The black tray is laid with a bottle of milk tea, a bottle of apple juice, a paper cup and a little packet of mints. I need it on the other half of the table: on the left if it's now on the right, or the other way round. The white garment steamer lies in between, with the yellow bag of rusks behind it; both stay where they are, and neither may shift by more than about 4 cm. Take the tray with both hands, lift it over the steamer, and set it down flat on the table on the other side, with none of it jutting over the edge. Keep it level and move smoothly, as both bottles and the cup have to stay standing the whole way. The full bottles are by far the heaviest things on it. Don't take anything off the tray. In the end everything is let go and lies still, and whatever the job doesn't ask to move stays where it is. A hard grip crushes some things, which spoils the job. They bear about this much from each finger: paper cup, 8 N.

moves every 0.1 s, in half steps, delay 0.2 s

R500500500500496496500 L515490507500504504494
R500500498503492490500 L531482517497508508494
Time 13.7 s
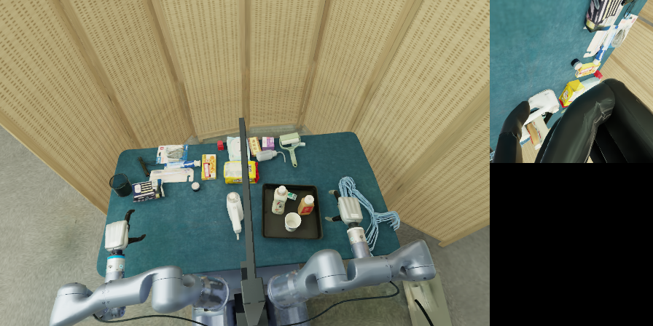C558 R585781372436564543521461590094e619712297 L386775351534568565463446575097e380708274

R500504496504484480491 L565468534495516512491
R498506496506480474491 L589460544493522517494
R498508496506478472490 L604462553492526519491
R499510494507476470494 L610470555492524519493
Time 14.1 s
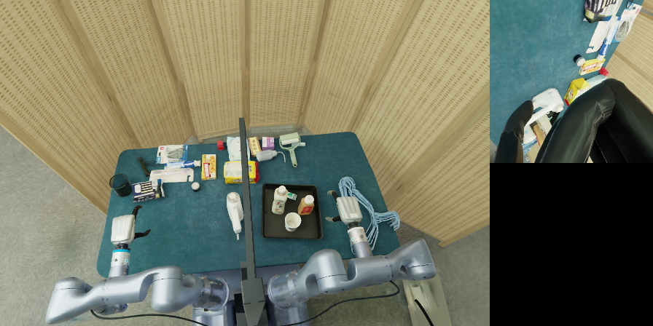C558 R585782372439569539510457590090e619712298 L395771356533572561473445579089e380703278

R501512494507474468491 L614480558493524517491
R501514494507474470493 L614486558493524517493
R499518494507476470491 L614496558493524517491
R499520494507476468494 L616502558493524517494
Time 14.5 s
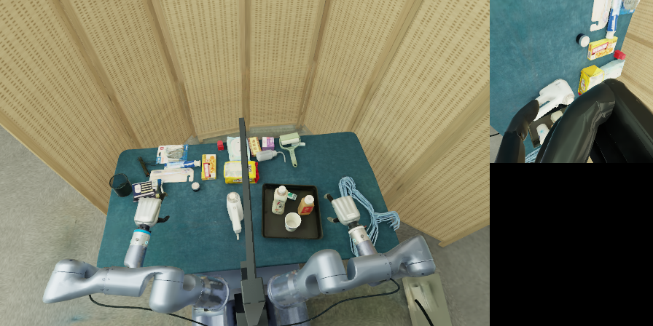C558 R584784371448579533485453587076e618711300 L418765368530580551497447585076e381696289

R497522494507474470491 L618512556493522515491
R497526494507474470493 L620516554491522515493
R497528492507476470491 L618524554491522515491
R497530492506476472494 L618528554491522515494
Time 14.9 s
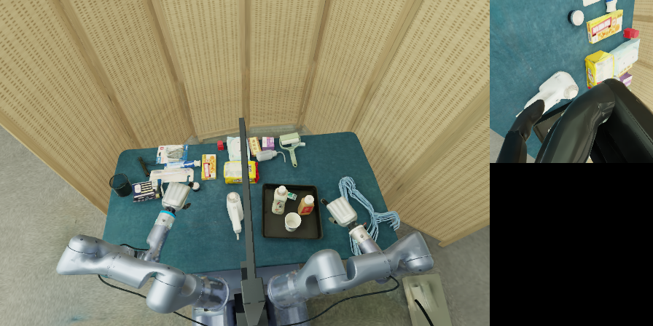C558 R584787370461587530459455579063e618711302 L441766380525587542519453586063e385697306

R497532494507474470492 L614538552491522517492
R497534494507474470493 L612540552493524517494
R497536494507476470493 L610548549491524517492
R499538492507476470500 L608552549490524519494
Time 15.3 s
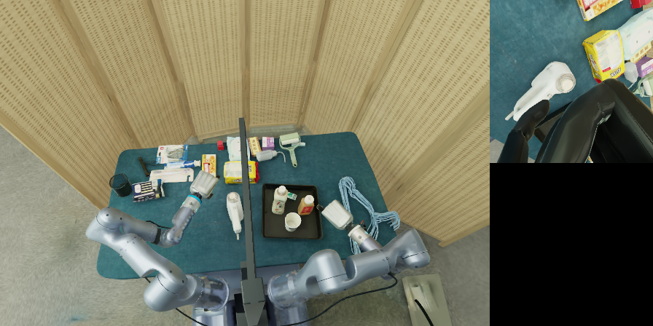C558 R583793369475592529437462568050e617713305 L464773392519592534538461584051e398699326

R497538492504476472500 L607560545490524519500
R497540494505476470500 L605568543492524519500
R496540496507474470500 L597578538490524521500
R499542494507474470500 L593582534490526521500
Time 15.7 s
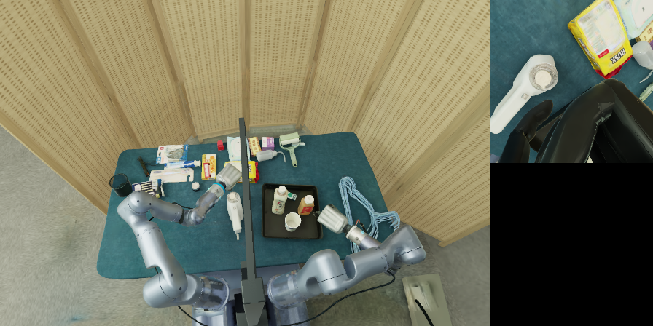C558 R582800367490595531419474553044e616715309 L486784403510596526557473578043e416701340

R499542494504476472500 L584586531490526521500
R499540494504478474500 L576590525490524521500
R498534496504482476500 L561580515492522519500
R498532496504484480500 L549572508493520515500
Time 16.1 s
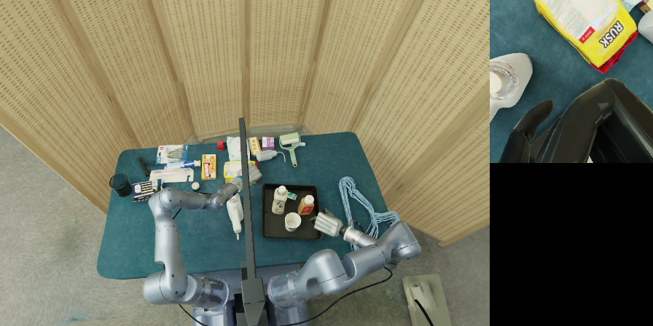C558 R582808367504594535408490537044e615716312 L503801413499598520572487568043e435710346

R498522496501488488500 L532552507495514510500
R500514496501492492500 L518536500495510508500
R502506500501496494500 L506518499498504504500
R500504498 L502506498
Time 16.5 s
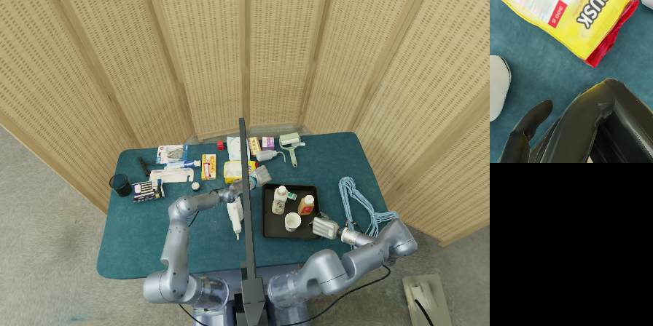C558 R581813366511592538404500527044e614717315 L512813415492598517580497559043e445723345

hold
hold
hold
hold
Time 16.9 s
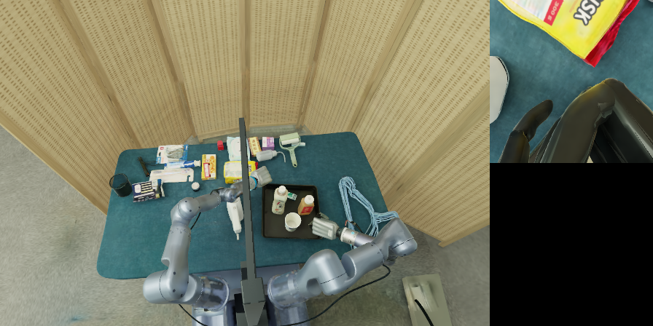C558 R581814366512591539403502526044e613718315 L512815415491598516581498559043e447725345

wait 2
R507512509502504500500 L511510487498498498500
R513524517504506498500 L522520474
R511544517506508499500 L527542468496498496500
R507556513506508499500 L520558474497494494500
R502556504504506500493 L507556487496496496493
R500546504502502502493 L504546494498500498493
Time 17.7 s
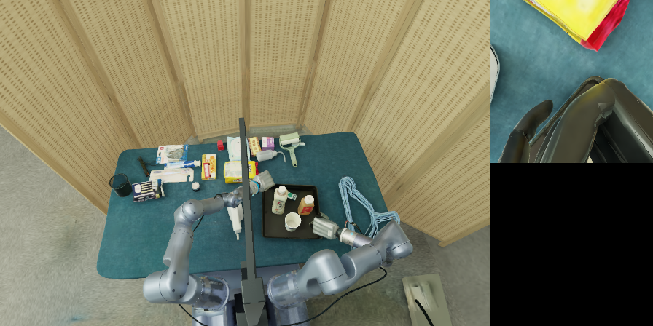C558 R584820369515590541405503530044e612724314 L516821411493599515579497561043e449729343

R498536502500500502490 L498538500500500500490
R498530500500500500493 L501536494498500500492
R498522498500500500492 L502522496498500500491
R498514498500500500494 L502514494494498496494
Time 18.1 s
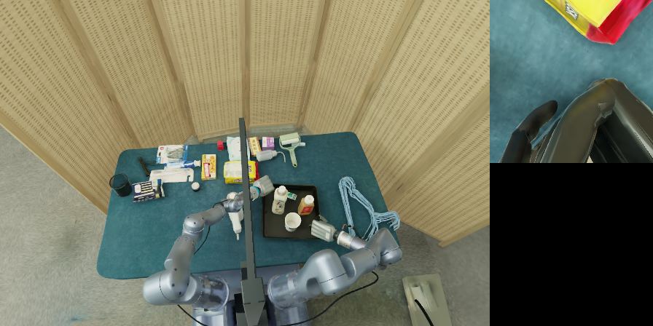C558 R584829369516590541405502531030e609734313 L516830411493599515579496561030e450744336

R500506498500500502478 L504504498498498496478
R500502498500500502480 L504502498498498498480
R504502498 L500500500500498500494
R504502498 L498500500498498498494
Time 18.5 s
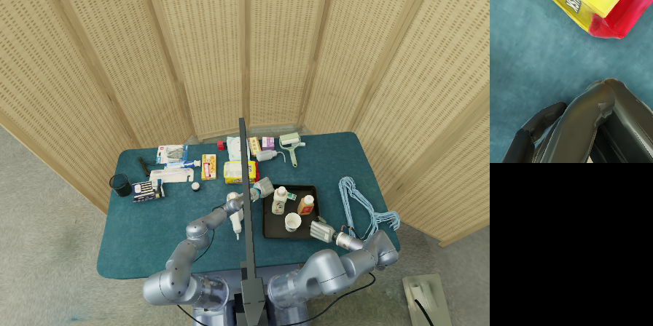C558 R583831369515590541405502531004e608738312 L517832410494599514579497561011e453748332

R504502498 L498500502500500498494
R504496498 L500494502
R502492498 L498490502
R502478500 L498476504
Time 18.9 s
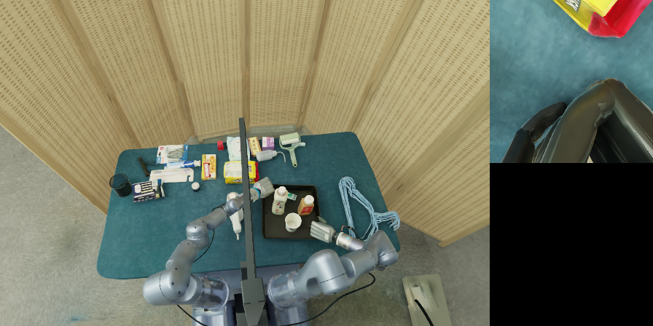C558 R583831369515590542405502531003e608737312 L517832409494599514579496561011e452747333

R504466504 L499464508
R503458508 L499454512
R501458508 L497454512e501426538
R501472508 L497468514
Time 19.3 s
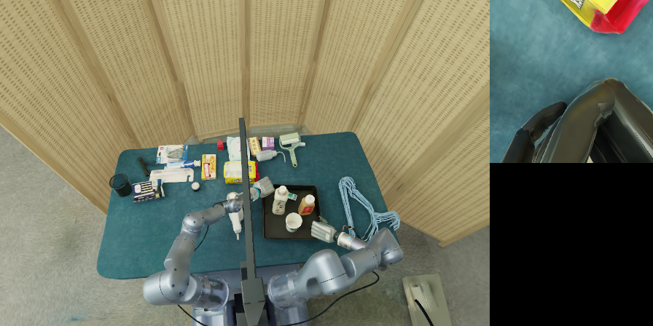C558 R584827368515590541405502531003e610733313 L517828408495599512579497561010e449740338

R501486510 L497482514
R499494506 L497492510
R501494508 L497492512
R501494508 L499490512
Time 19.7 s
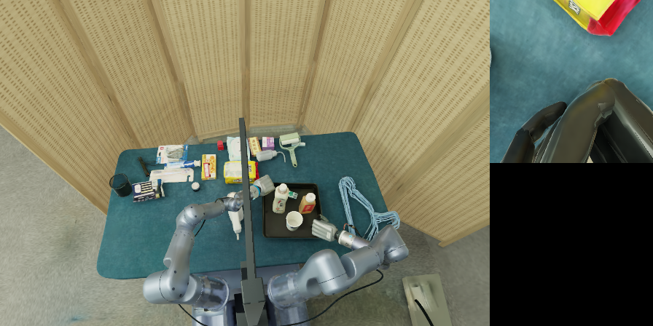C558 R584824368515590541405502531003e612728313 L517825408494599512579497561010e450732342

R501494508 L499490512
R501496506 L497492510
R502498504 L497496508
L498496506
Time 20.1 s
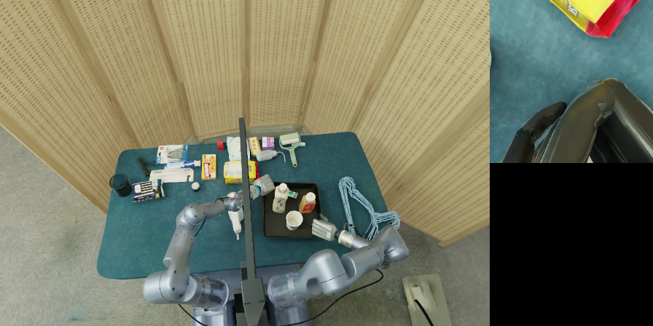C558 R584823369515590541405502531003e612728313 L517824409494599513579497561010e450732342

L498498504
hold
hold
R500492500 L498490502
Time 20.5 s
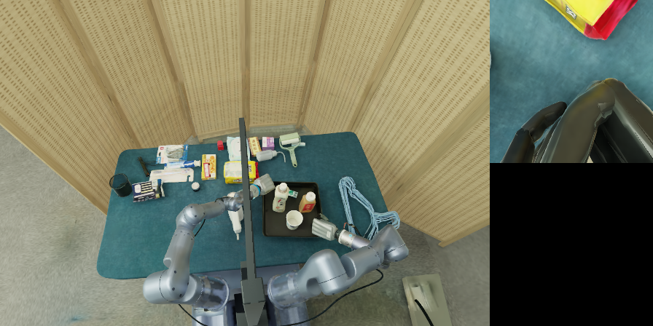C558 R584823369515590541405502531003e612728313 L517824409494599513579496561010e450732342

R500482500 L498482502
R500460500 L496460502
R496444500 L494444501
R490428501 L486428503500498500494
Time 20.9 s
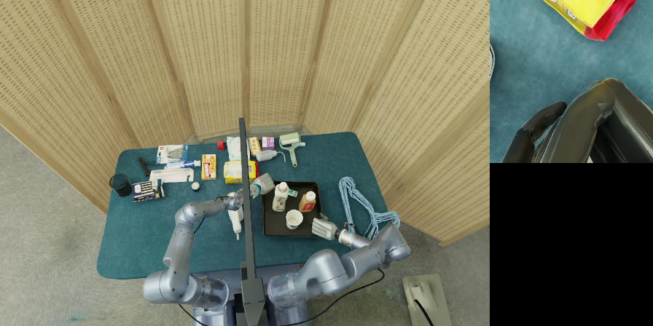C558 R583820369515590541405502531003e612724314 L516821409494599513579496561010e449728344

R484420501 L478420498
R472414502500498498500 L464414497500496500494
R462412501 L454414496
R448422502500496498500 L440422493500494500494
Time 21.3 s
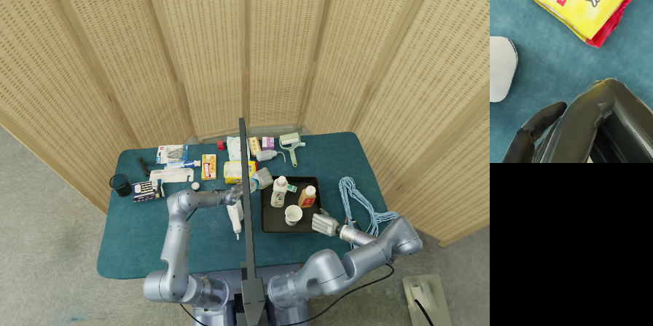C558 R580805369515590541405501530003e614709314 L513806409494599513579496562010e446710347

R438432503500494500500 L429432490500494500494e451422484
R424452502498494500500 L413454489498492500494
R415466503500494500500 L405470490500494502494
R407486502498492500500 L399490487500494500494
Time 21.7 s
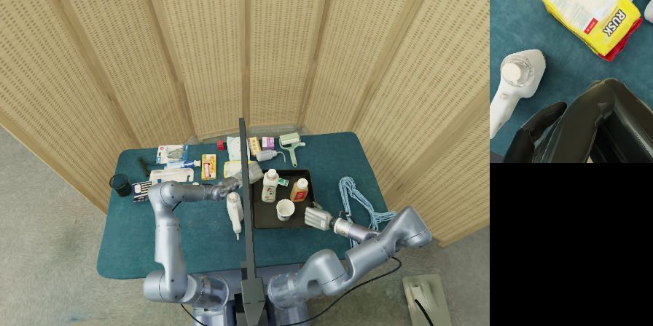C558 R568790370514590542404502527003e612694315 L500790407494599513576496564010e436694345

R405496506498492500500 L397498489500492500494
R403502506498494500500 L395504489498492500494
R403502506498494500500 L394502491498494500494
R401504504496494502500 L395504489498494500494
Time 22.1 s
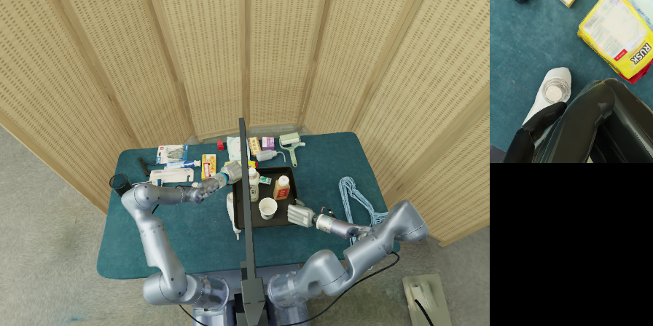C558 R550787371512589544403502522003e609692319 L479787405493599514573496568010e420690339

R403504504496492502500 L395504489498492502494
R403504504496492502500 L397504487498492502494e423526441
R401504504498494502500 L397504489500494500494
R402504500496494502500 L395504485498494500494
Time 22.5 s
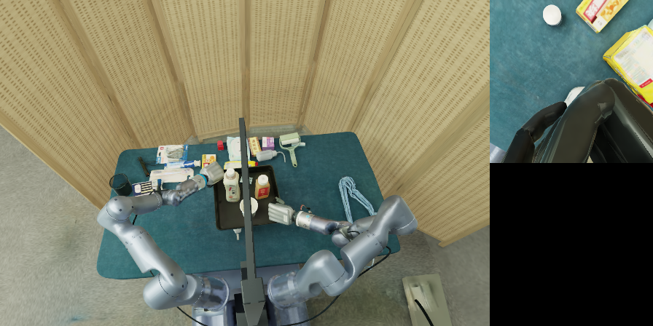C558 R530787374510589544402503517003e606698326 L458787404492599513570496572010e402695329

R402504496494494501500 L397504481498492500494e433576410
R402502494496494502500 L397502481500492500494
R402504492498494502500 L399502479500494502494
R405504488498494502500 L400502473498492498494
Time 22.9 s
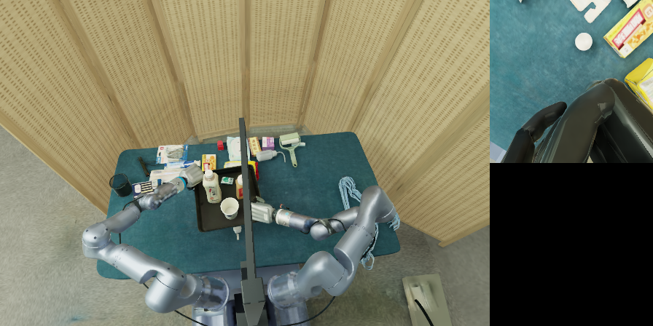C558 R510787375508589544401503513003e596704338 L436787401491599512566496575010e387707312

R405502486500492500500 L402500470498492498494
R407502482500492500500 L403500464498490496494
R409500480500492500500 L405498462500490496494
R412510474500494500500 L409508460500492498494
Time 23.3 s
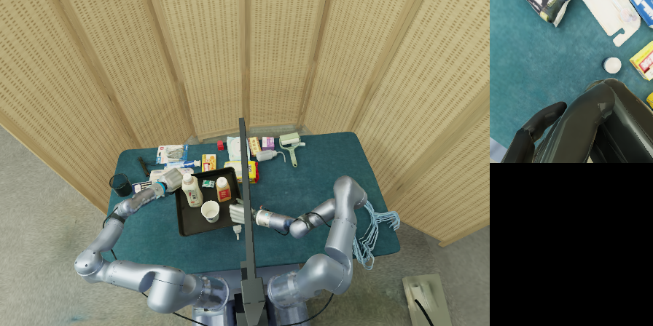C558 R490787373505590544400502508003e578707349 L415788396490599511563497578010e382718297

R416520473500494500500 L413516461500492498494
R432548470 L431544458500492498494
R446570469500496500500 L445564461500494498494
R463586469 L463580463
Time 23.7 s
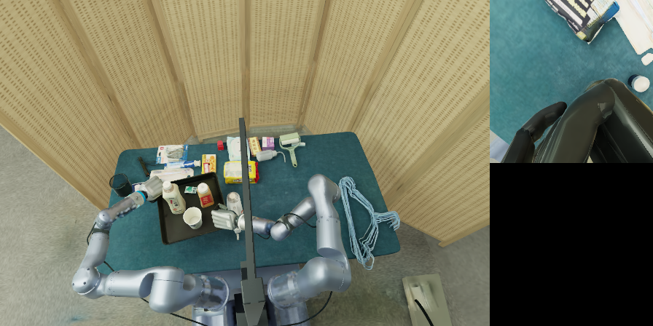C558 R473790368503590544400502503003e560711353 L396791387489599511559497581010e382724287

R470588471 L473582468500496496494
R482588474500498500500 L482582472
R488588477 L488580477
R493580483 L495570486
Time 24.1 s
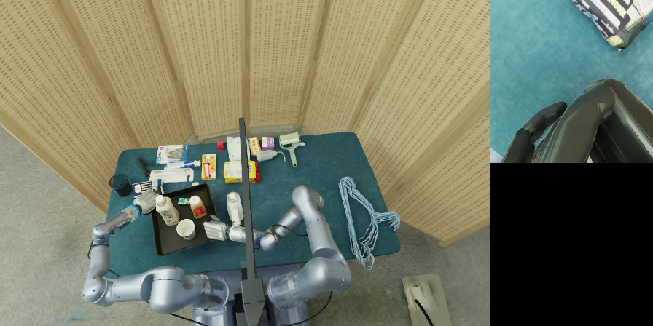C558 R464807362502590544400502501003e551726351 L388808379489599510557498582010e385735283

R495574488 L497564492
R499562494 L500552498
R500554496 L504544500
R502542498 L506532504
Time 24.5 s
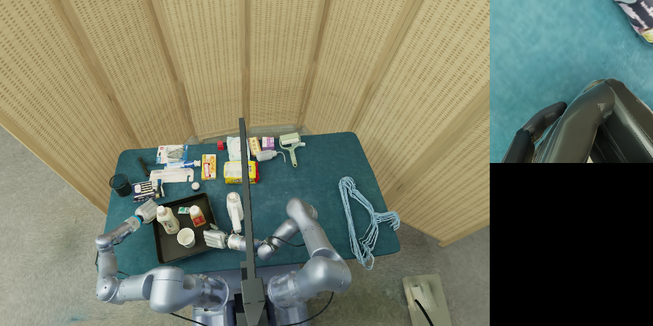C558 R462822359502590543400502501003e548739346 L385824375489599510557498582010e390744286

R504534500 L505524506504498498494
R504524500 L505512508
R504516498 L505506506
R502510500 L505500508
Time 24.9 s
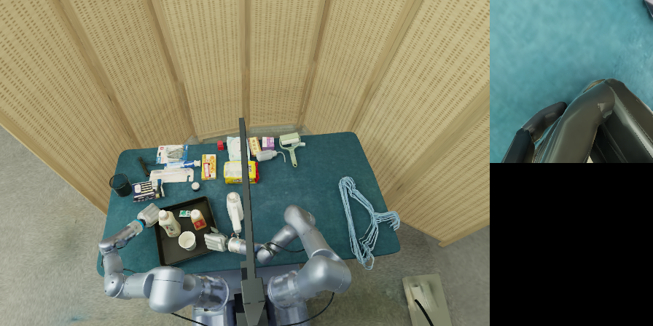C558 R462830358502590544400502501003e547745342 L385832374489599510557498582010e393748289

R504508498 L505500506
R504506496 L506498504
R504504496 L506498504
R504504496 L506498502
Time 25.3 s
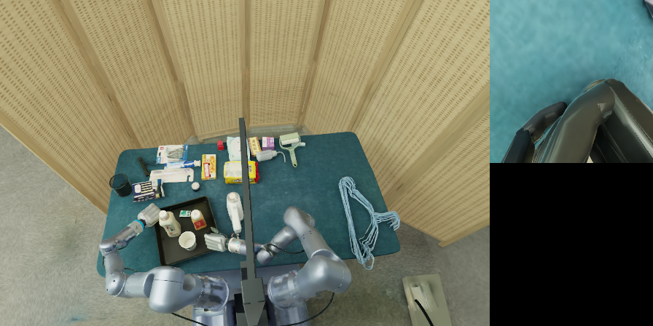C558 R462831359502590544400502501003e546746341 L385832375489599511556497583010e394748290

R504504496 L506498502
R504504496 L506500502
R502504496 L504500502
R502504496
R500504496
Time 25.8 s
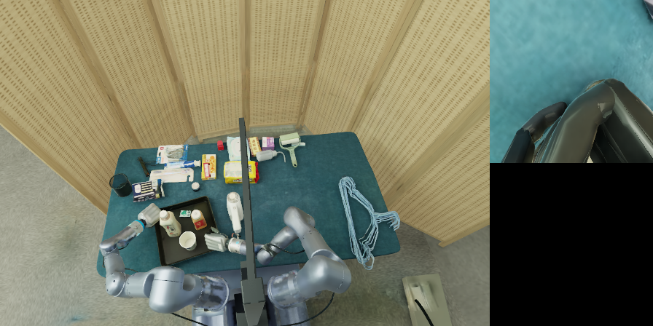C558 R462831359502590544400502501003e546747341 L385832375489599511556497583010e394748290

R500502496
R500502496
R500502496
R500502496
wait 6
R500502498500498500532 L500500500500500500526
R500502498500498500532 L500500500500500500526
R498498500502498500518 L502500500498500500515
R494492505502500502506 L508500497498502498505
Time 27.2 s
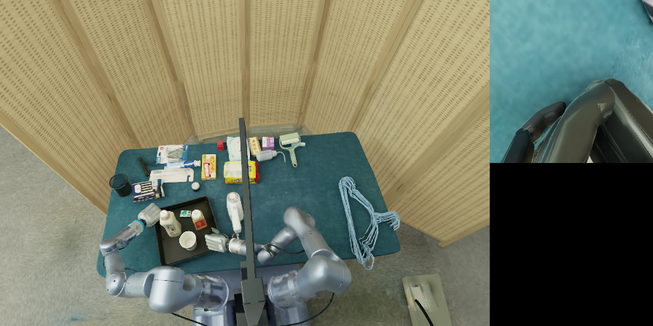C558 R463832358503590543400503500016e546747341 L385832376490599511555496583018e394748290

R496494504 L506500499
R496494504 L504502498
R496496504
R498484504502500500511 L502488498500500500512
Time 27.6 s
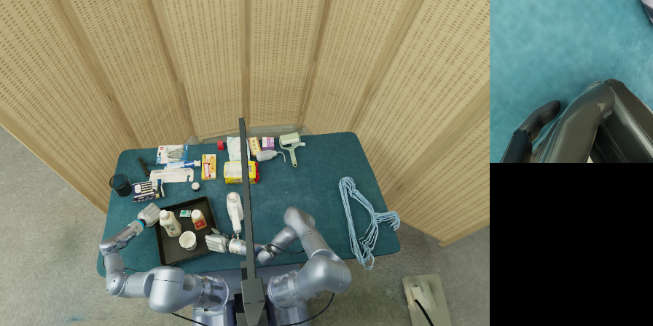C558 R463832358502590544400503500025e547746341 L385832376490599511555496583025e394748290

R500472502500500500511 L502474498500500500512
R500450500500500502507 L492454497500500502507
R502434502 L490440495
R514420505 L478426494
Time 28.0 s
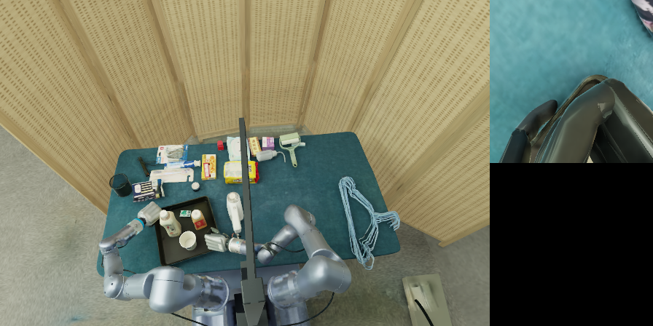C558 R462828358502590544400503500033e547743343 L386828376491599511556496583032e392746287

R527412510 L467420489
R539418515 L455424486
R543426516 L453430486
R543444514 L457448486
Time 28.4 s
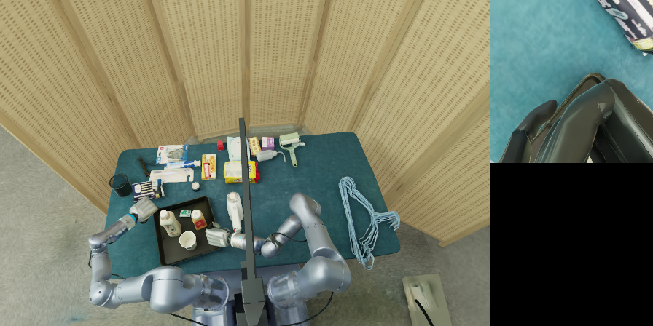C558 R466813359502590544400502500033e551732349 L382813375490599511556496583033e387738282

R539458513 L463460487
R524480506 L481480492
R510496501 L494492499
R504502498
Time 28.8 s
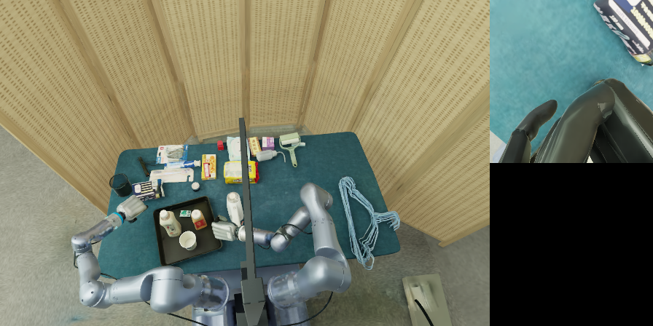C558 R473802362501590545400502500033e558722352 L374803372490599511555497583033e384732281

R504502500
hold
hold
hold
hold
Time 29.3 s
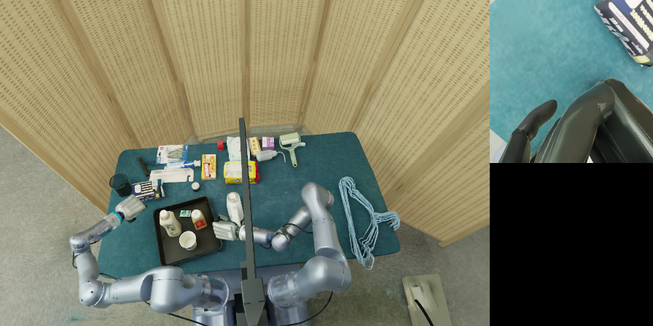C558 R474802362502590545400502500033e559721352 L374802372490599511556496583033e384731281

hold
hold
hold
hold
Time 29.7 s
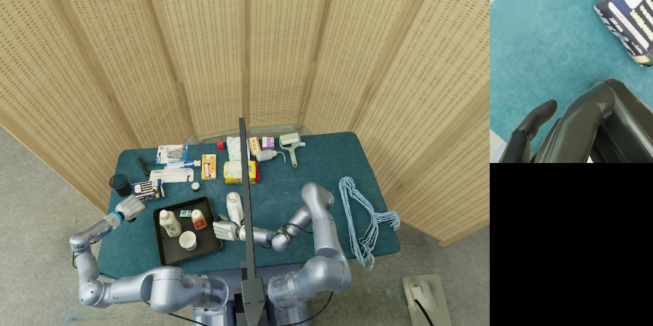C558 R474802362502590544400502500033e559721352 L374802372490599511556496583033e384731281

hold
hold
hold
hold
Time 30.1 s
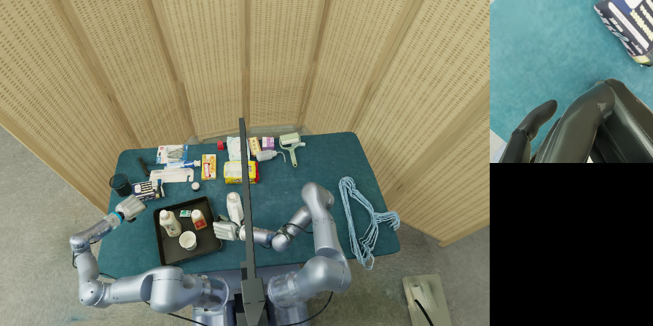C558 R474802362502590544400502500033e559721352 L374802372490599511556496583033e384731281

hold
hold
hold
hold
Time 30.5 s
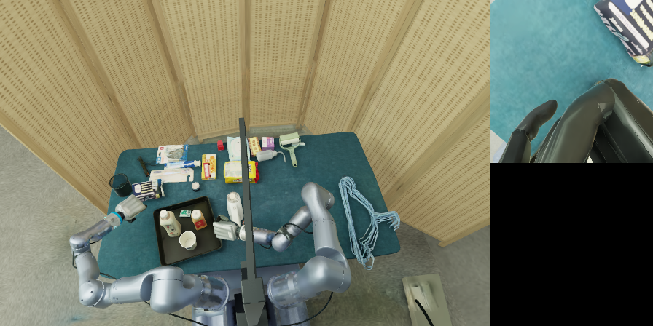C558 R474802362502590544400502500033e559721352 L374802372490599511556496583033e384731281

done
